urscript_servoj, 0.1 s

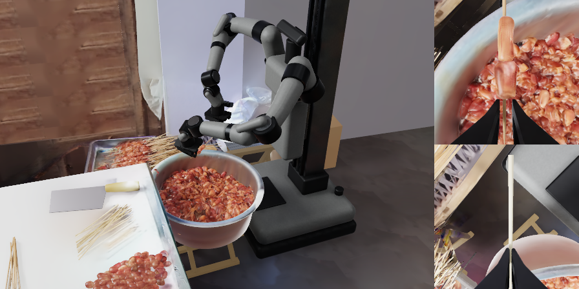R joints -71 69 -91 -129 -85 -58 -28, 227 -171 458, -1 0 -100, -66 75 1, 2. L joints -56 29 -67 -95 -6 2 -76, 383 -33 457, -30 -25 -92, -66 75 1, 12. Camera 825 1505 1601, -28 -78 -56, -94 33 0
servoj([-1.2422, 1.2089, -1.5900, -2.2573, -1.4894, -1.0209, -0.4956]) # right
rq_move(250) # right
servoj([-0.9759, 0.5048, -1.1779, -1.6571, -0.1088, 0.0320, -1.3329]) # left
rq_move(221) # left

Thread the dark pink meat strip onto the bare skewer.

rq_move(255) # right
servoj([-1.0478, 0.5834, -1.1914, -1.7503, -0.0795, 0.0385, -1.3454]) # left
rq_move(142) # left
